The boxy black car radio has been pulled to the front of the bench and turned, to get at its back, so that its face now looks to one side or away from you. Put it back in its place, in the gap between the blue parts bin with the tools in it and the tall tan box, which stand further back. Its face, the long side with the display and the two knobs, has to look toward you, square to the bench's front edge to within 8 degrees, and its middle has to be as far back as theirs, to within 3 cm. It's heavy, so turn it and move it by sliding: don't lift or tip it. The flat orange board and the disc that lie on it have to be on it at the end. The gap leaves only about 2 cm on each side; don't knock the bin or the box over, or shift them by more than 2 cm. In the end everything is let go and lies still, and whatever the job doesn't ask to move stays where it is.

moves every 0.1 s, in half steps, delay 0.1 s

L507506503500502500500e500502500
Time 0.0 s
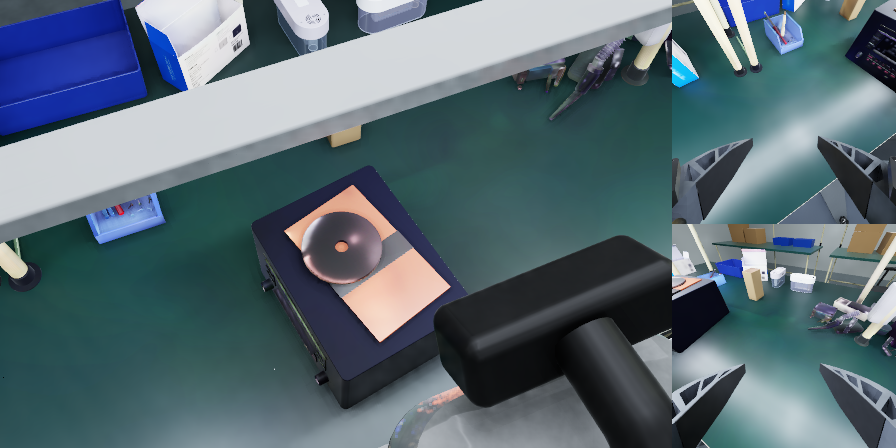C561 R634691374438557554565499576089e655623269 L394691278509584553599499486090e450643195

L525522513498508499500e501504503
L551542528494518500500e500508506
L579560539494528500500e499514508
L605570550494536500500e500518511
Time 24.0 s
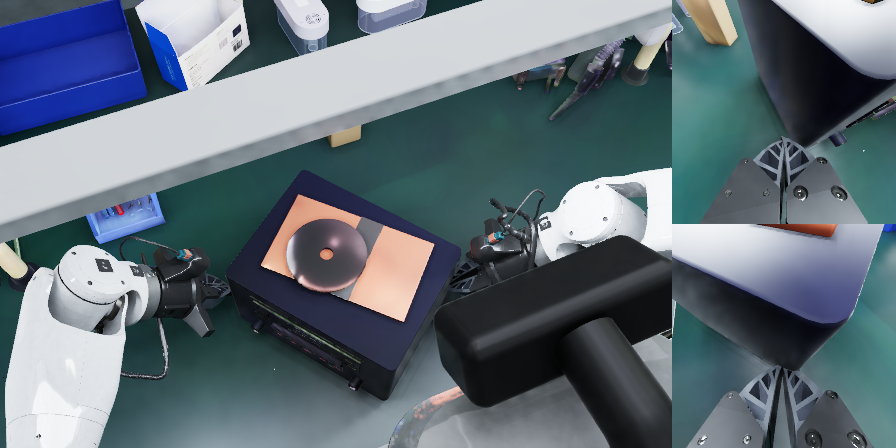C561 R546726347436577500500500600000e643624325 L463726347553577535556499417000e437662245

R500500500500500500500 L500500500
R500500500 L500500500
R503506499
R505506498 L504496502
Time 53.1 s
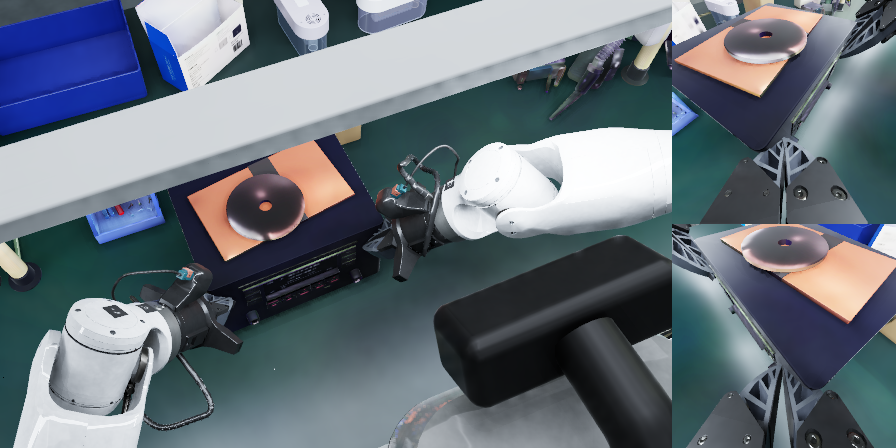C561 R514710356438578512522503597000e626630340 L466709335535577553585497448000e441658220

R494486524506504502500 L484496508
R495486522506502502500 L485496509
R495486522506502502500 L484498506
R495488522506502502500 L484498506
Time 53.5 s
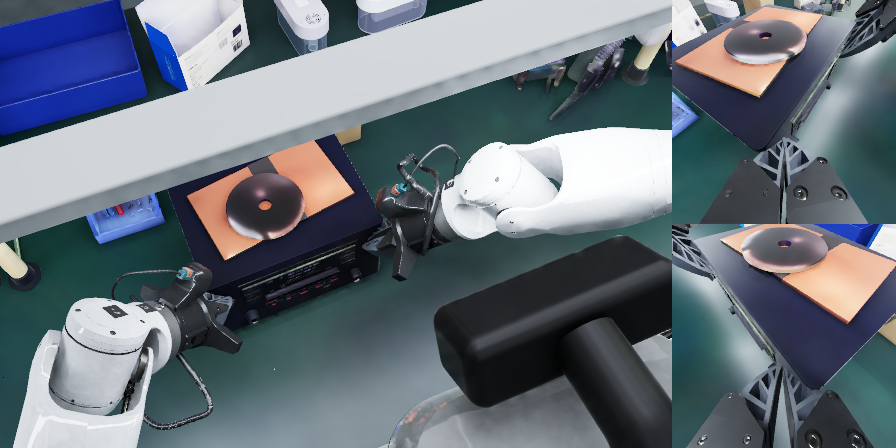C561 R514710356438577512523503597000e626630340 L466709335535577553585498447000e441658220

R495488522506502502500 L486498507
R495486522506502502500 L486498507
R495486522506502502500 L484496508
R495488522506502502500 L484496508
R495488522506502502500 L486498507
R495486522507502503500 L486496507
R498490510507502503500 L492498499
R501492498506502502500 L499498491
R503496488 L507502483
R504498486 L510500482
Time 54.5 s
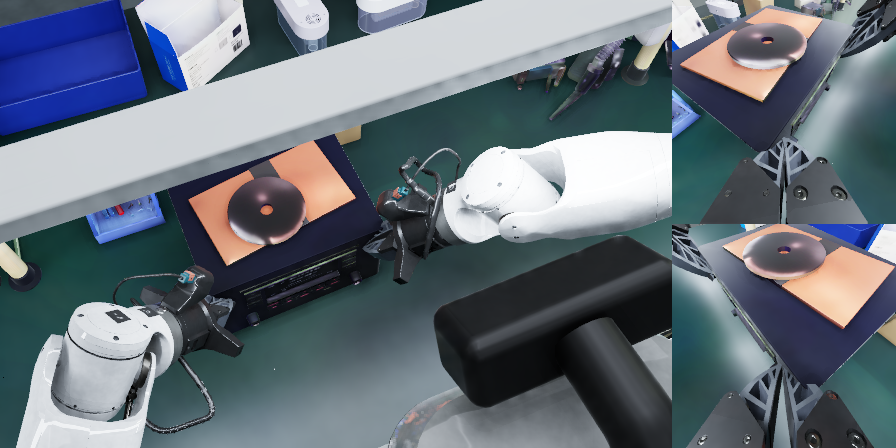C561 R514709355437577514523501597000e627630340 L466708334534577555585500448000e441658219

R506512492 L506518485
R508524497 L502534490
R508532501 L499540493
R506532500 L500540494
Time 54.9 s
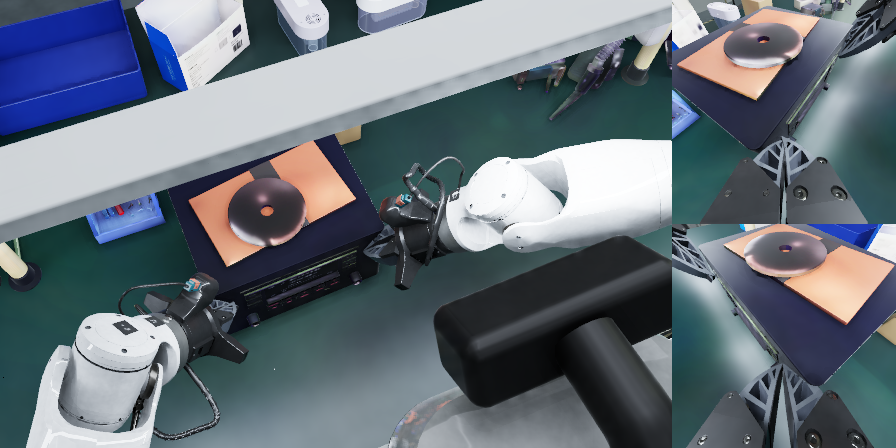C561 R515711355437576515524500597000e627631339 L467710333533576556585501448000e443658217

R506532500 L499540493
R506522500 L498528495
R506522500 L498528495
R506526500 L500534496e497498501
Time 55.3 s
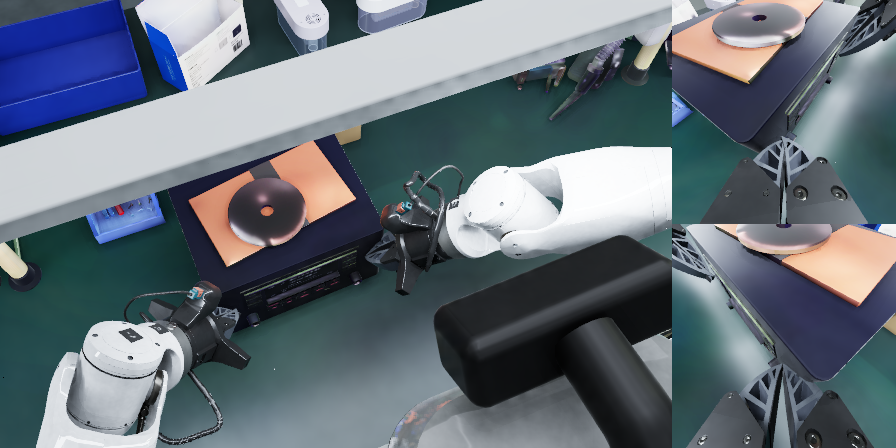C561 R515716355437576515524500597000e626632339 L467715332533576556585501448000e443659217

R507532499 L500538496e497500503
R506532500 L498538495
R506532500 L496538494
R506522500 L498528495
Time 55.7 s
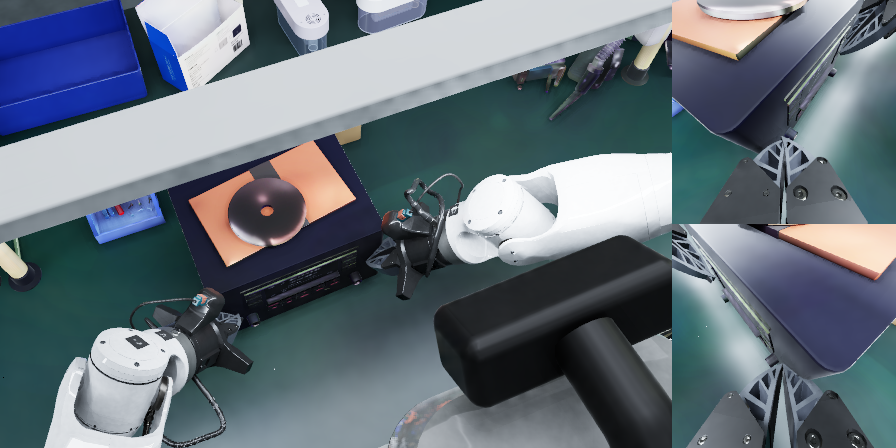C561 R516721355437576515524500597000e626634339 L467721332533576556585501448000e443659217

R500516506 L495520502
R494512515 L491516511
R495502517 L490506513
R495490517 L493494512
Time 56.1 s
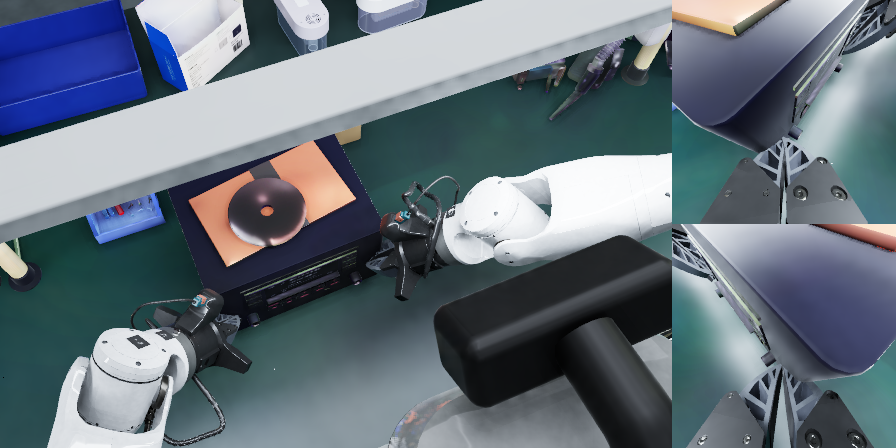C561 R516724356437576514523501597000e624635340 L466724334533577555586500448000e444660219

R500500500500500500500 L500500500
R500500500 L500500500500500500500
hold
hold
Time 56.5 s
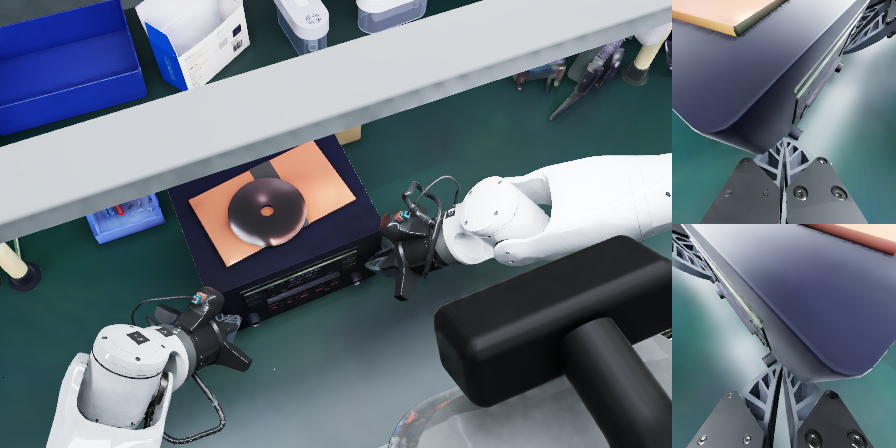C561 R516724356436576514523502597000e624635340 L467724334534577554585499448000e444661219

hold
hold
R499494508502500496500 L498496499
R496488514 L498488499499496502500
R492482514 L496484505
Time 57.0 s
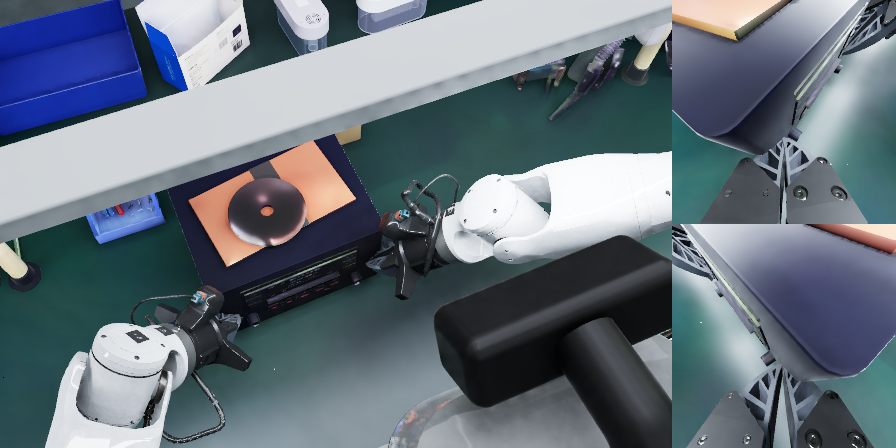C561 R516724356438577514523501597000e624635340 L467723334533577554586499448000e443661220

R489478517 L494486508
R487476521 L493486512
R486476524 L491484516
R483474530505500504500 L490482520
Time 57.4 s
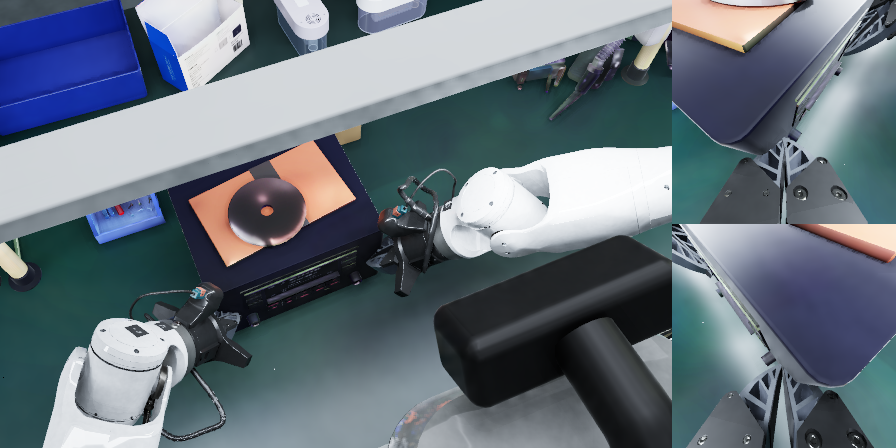C561 R516723356439579512523503597000e624634341 L466722334533578553586498449000e443661220

R482474532507500505500 L486482522
R483474536507502503500 L485482526
R483476536506502502500 L485482526
R481474540505502504500 L481482529
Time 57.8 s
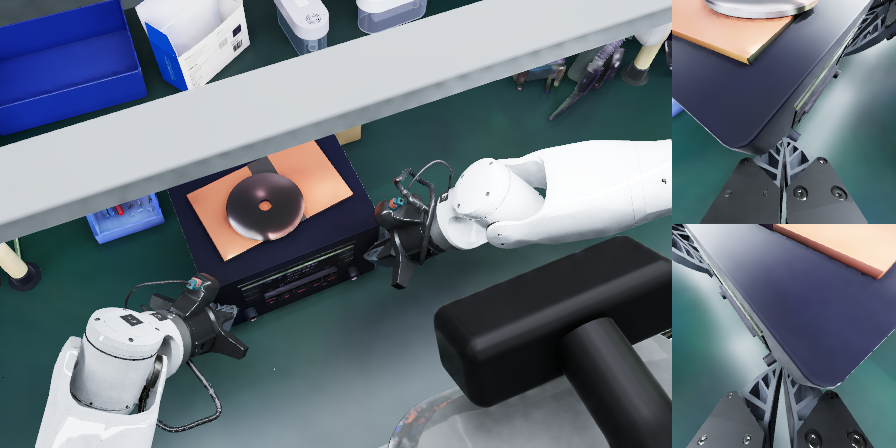C561 R515721358439579512522502598000e623633341 L465720337533578553586498449000e442661223

R482474542507504505500 L481480531
R484474543507504505500 L480480533
R482472542507504503500 L480480533
R482472542506502502500 L480480533
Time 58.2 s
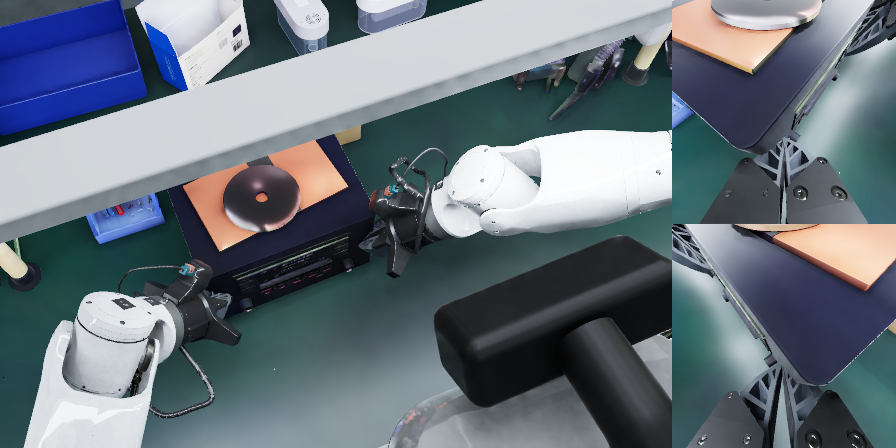C561 R513719362439578512522502597000e621633342 L463718340534578553586498449000e441661226

R482474542505502504500 L480480533
R483472545507504505500 L480480533
R484472543507504503500 L478480532
R482472542506504502500 L478480532e484490524
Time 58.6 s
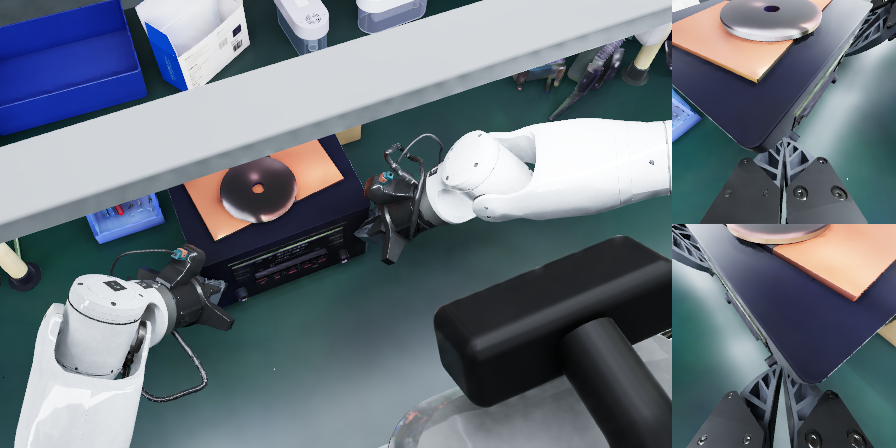C561 R511717366439578512522502597000e620632344 L461716345534578553586497449000e439661230

R482472542505504504500 L476480531506500502500e484490524
R483472541507502505500 L475478533505500504500
R483472541507502503500 L478480532
R482472542507504503500 L480480533
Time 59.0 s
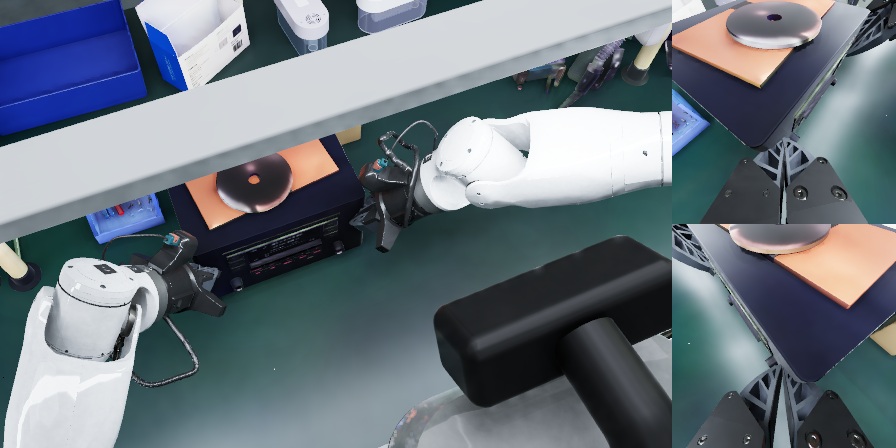C561 R509715370439578512523503597000e618632345 L458714349534578553586498448000e437660235

R482472544505504504500 L480480533
R482472542505502504500 L480480533
R484472543506504502500 L482478534
R483472545507504503500 L482478534
